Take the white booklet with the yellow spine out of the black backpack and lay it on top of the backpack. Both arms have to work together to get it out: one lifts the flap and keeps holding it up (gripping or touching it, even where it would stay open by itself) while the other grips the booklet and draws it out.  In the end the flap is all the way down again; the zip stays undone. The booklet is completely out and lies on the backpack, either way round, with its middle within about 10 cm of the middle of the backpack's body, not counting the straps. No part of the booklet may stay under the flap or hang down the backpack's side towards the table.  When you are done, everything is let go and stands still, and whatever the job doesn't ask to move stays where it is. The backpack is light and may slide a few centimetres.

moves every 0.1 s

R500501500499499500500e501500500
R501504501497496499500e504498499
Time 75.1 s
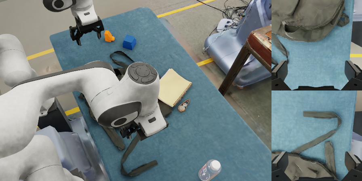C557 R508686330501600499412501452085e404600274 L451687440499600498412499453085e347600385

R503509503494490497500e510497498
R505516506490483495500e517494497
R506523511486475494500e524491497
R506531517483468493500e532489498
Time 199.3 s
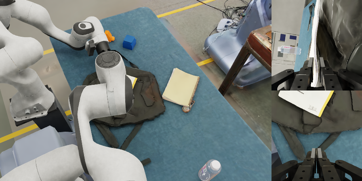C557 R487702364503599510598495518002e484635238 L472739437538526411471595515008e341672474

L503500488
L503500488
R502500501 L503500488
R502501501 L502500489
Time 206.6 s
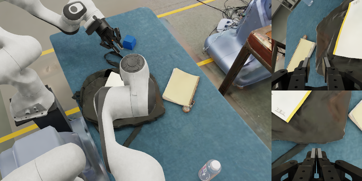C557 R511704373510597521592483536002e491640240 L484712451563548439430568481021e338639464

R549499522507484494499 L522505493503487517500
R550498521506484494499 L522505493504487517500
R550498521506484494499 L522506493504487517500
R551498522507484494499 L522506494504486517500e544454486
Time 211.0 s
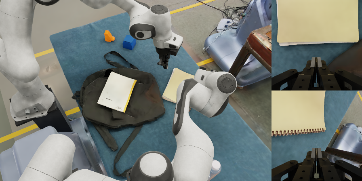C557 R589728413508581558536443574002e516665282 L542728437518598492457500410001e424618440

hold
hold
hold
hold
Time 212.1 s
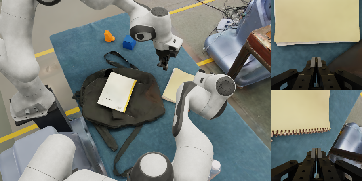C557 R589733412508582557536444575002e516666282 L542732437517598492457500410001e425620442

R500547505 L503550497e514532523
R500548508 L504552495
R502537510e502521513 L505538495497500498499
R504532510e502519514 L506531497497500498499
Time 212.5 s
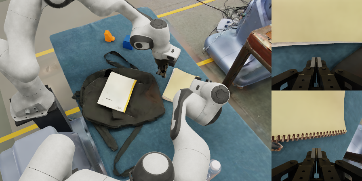C557 R587745411507582557537445574002e517670282 L542746435517598491457499410001e429628447

R507527510 L506525501e506523515
R508519510 L505517502e503518513
R508518510 L505516501
R508518510 L504515499
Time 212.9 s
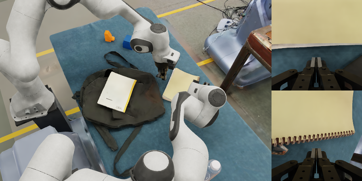C557 R586750411508582557537445575002e517672284 L542752435517598491457500410001e430633451

R508517510 L503513499
R507516511e501510516 L505511497e502515510
R505514512e501508516 L506509497e502516510
R503511513 L508506495
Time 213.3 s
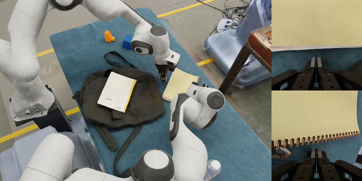C557 R586754411508581558537444574002e517673285 L543755435518598492457500410001e431637452

R501507513 L508504495
R500503513 L508503495
R499502512 L508502495e503513506
R500502510 L506501496e502511505
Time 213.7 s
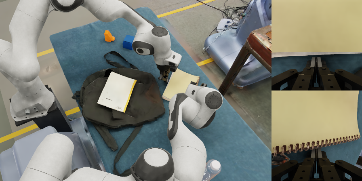C557 R585755413508581559536443574002e517673286 L546755434518598491457500410001e431640454

R501502509 L504501496
R502502507 L502502497
R502502506 L500502498
R503502506 L500502498
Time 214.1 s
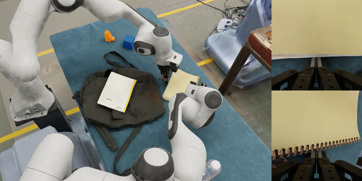C557 R584755414507581559536443574002e517673286 L547755434518598491457500410001e432641455

R503502506 L500502497
R503502506 L500501498
R503502505 L500501498
R503502504
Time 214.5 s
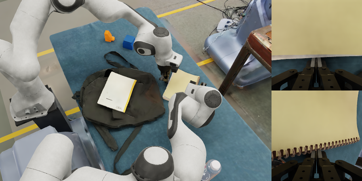C557 R585755415508581559536443574002e517673287 L546756434518598491457499410001e432642455

R502502503
R501502501
R501502500
R500502498
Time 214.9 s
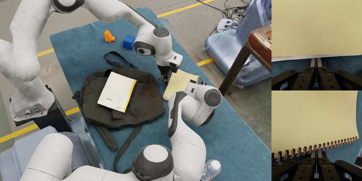C557 R585755416508581558535443574002e517673288 L546756434518598491457499410001e432642455

R500502498
R500502498
R500502498
R500502498
R500502498
R500502498
R500502498
R498501499 L502500499
R496500500 L504500498
R496500500 L504500498
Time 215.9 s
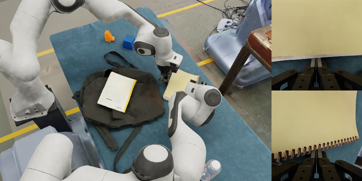C557 R585755416508581558536443574002e517673288 L547756433518598491457499410001e432642455

R496500500 L503500498
R497498500 L504498499
R498496500 L504496499
R499493500 L505493499e498505505
R499490500 L505490499e497505506
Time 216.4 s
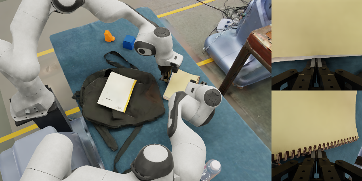C557 R585755416508581558536443574002e517673288 L547755433517598491456500410001e432642455

R500487500 L505488499
R500483500e500486499 L506487500
R499483501e500486499 L505490500
R498485501 L503494500
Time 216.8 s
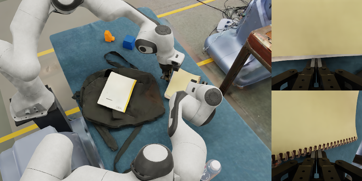C557 R586753415509581558536443574002e517672288 L548752433518598491456500410001e431642456

R496487502 L501497500
R495490502
R494491502
R494494501
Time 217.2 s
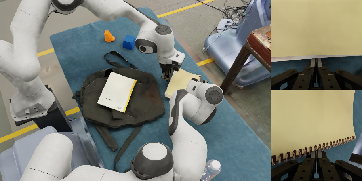C557 R586751416509581558536443574002e517670289 L548752433518598491456500410001e431642456

R495496500
R496499500 L501498499
R497501499 L501499498
R497502500 L501499498
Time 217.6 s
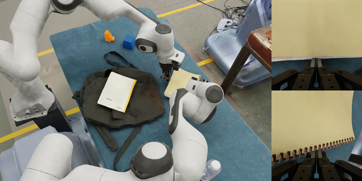C557 R586750416509581557536444574002e517669289 L548752434518598491457499410001e431642456

R498501500 L501499498
L501499498
L501499498
R498500501
R498499502
R498499502
R499499502
R499499502
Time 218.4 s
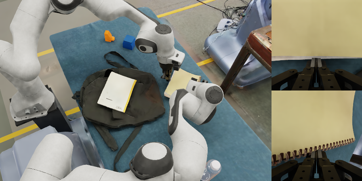C557 R585751415509582557536444575002e517669288 L548751433518598491457499410001e431642456

R499497502 L500497499
R499495502501500501499 L500494499501500501499
R498493502502500502499 L500491499
R496492501502501503499 L499487500502501502499
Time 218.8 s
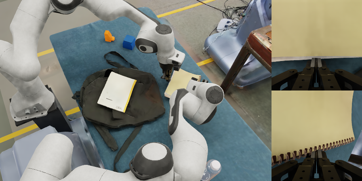C557 R586750415508581558536443574002e517669288 L548751433517598491457499410001e431642456

R492493499502502503499 L496486502502502503499
R487495497502504504499 L493486503503504503499e494495503
R481497495501506503499 L489488504503506502499e491494506
R477498493501508503499 L486491505502508501499
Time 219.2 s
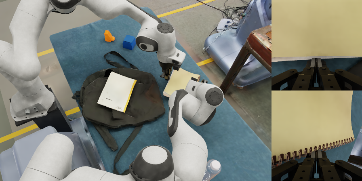C557 R584749415507580560539442572002e517669286 L547748433514599492455500411001e430642457

R473499491500510502499 L483495503500509500499
R470501489499511501499 L481498501500511500499
R469501488498511500499 L479499499500512500499
R471501488498510500499 L481498498501512500499
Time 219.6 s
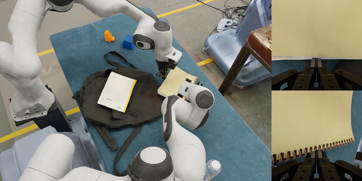C557 R576749412511579560547443567002e516663282 L541748434513599491448499414001e426641460

R478499491498508500499 L485497497501510500499
R482498493498506499499 L487496496501509500499
R485497495499506499499 L489495497501508500499
R486497497499505498499 L489495497501508500499
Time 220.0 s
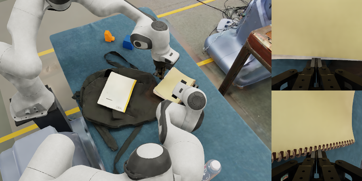C557 R571749409514580558552444565002e515656282 L539748434512599490444499417001e424641461

R487497499500505498499 L490495498501507500499
R488497500500504498499 L489495498502507500499
R489497502500504498499e497486507 L489496498502507500499
R489497503500504498499 L489496498502507500499
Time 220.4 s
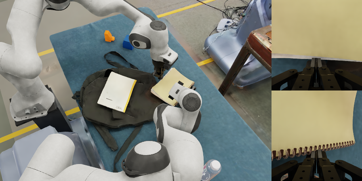C557 R568750407516580557554444563002e514653281 L537748434512599490441499420001e423640462

R491496504500504498499 L490496498502506500499
R494496505501503498499 L492496498501505500499
R496495506 L493496498501504500499
R498495507 L494496498501503500499
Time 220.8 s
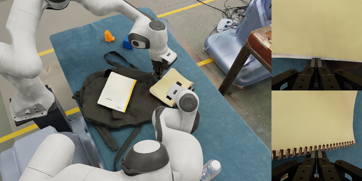C557 R566750406517580557556445562002e513651282 L536748434511599490439499421001e422640462

R499495508 L494497498501503500499
R499495508 L495497498501503500499
R500496508 L495497498501503500499
R500497507 L497497498
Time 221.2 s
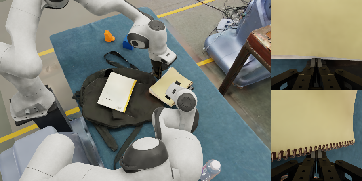C557 R566749407518580557555443562002e513650283 L535747434511599491437500422001e421639462

R501498505 L498499497
R502499503 L500500497
R503500502 L501501496
R503500502 L502502497
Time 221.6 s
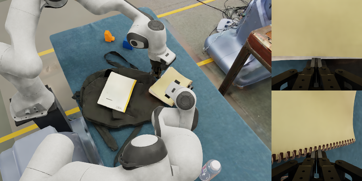C557 R566749407519580557555443562002e513649284 L534747434511599492436501423001e421637461

R502500502 L502502498
R502500502 L502502498
R502500502 L502501498
R502500502 L502501498
R502500502 L502501498
R502500502 L502501498
R502500502 L502501498
R503503502 L503504498
R503505502 L503506498
R503507502 L503508498
R504509502 L504511498
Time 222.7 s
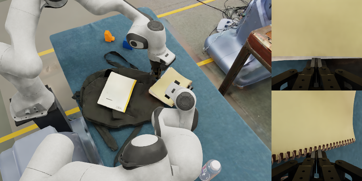C557 R565749407519580557555443562002e513649284 L534747434511599491436501423001e421637461

R504509502 L504511498
R505509502 L505511498
R506508503 L506510498
R506507503 L506509498
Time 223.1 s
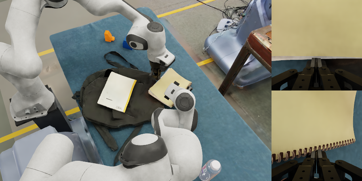C557 R565751407519580556555444562002e513649285 L534749434511599491436501423001e421638461

R508506502 L505507500
R509505502 L504507501
R510504501 L502506502
R511505500 L501506503
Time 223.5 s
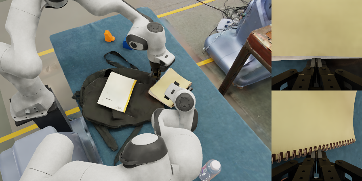C557 R565751407519580556555444562002e513649285 L534749434511599491436501423001e421638461

R513499497 L500503505
R516494495 L499500507
R519482492 L496489509
R523471488 L493479511
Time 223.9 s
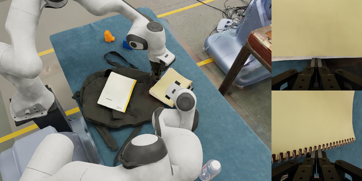C557 R567748407519580557555443561002e513649284 L535748433513599490436501423001e421637461

R525463483 L489465513
R525460478 L484456516
R518473478 L480460517502499504499
R512487479497499502499 L478470517503499505499
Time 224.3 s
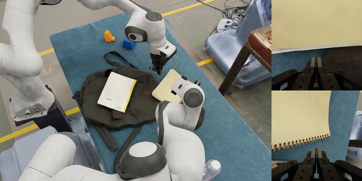C557 R572737406520578559555441559002e512647279 L535735434516598488436501423001e416633462

R507499481497499502499 L478481515503499505499e482486501
R505504483497499502499 L480490513502499505499e486492502
R506503484497499502499 L482494512501499505499
R508503483497499501499 L483495512501499505499
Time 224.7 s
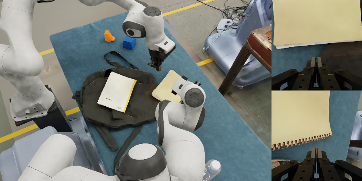C557 R572737405519579558555443560002e511647278 L533730435516598489436502423001e413630461

R508501485 L484495513501499505499
R506500489 L484494512501499505499
R502500495 L485495513501499505499
L485497513502499505499
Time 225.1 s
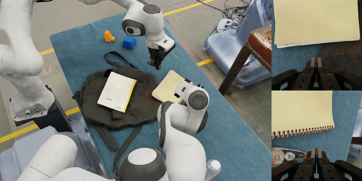C557 R574737401519580556555444562002e511647275 L533728435516598489436501423001e412629462

R498501504 L485500513502499505499
R498501504 L486501512502499505499
R500501503 L486502512502499505499
R501501503 L486502512502499505499
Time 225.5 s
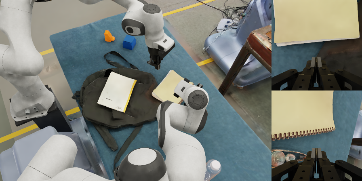C557 R573737401519580557554444562002e511647275 L531728436514598489436501423001e411629462

R502501502 L488501511501499504499
R502501502 L492500508501499503499
R502501502 L496500504
R502501502
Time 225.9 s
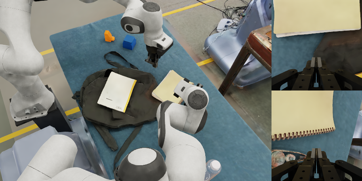C557 R573737401519580557554444562002e511647275 L529728439511599490437500422001e410628462

R502501502 L501500498
R502501502 L502500497
R503501501 L502501498
R503500501 L502501499
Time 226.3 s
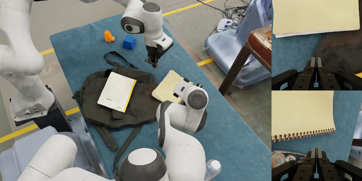C557 R573737402518580557555444562002e511647275 L529728438511599490437500423001e410628462

R503500501 L502501500
R503500501
R502500501
hold
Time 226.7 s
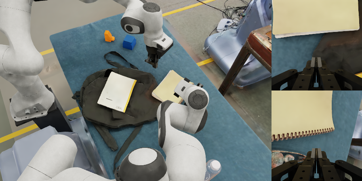C557 R574737402519580557555443562002e511647275 L529728438511599490437500423001e410628462

hold
hold
L501501501
R503505494496499500499 L493493504500499500514
R507509490491498501499 L485485506500499500509
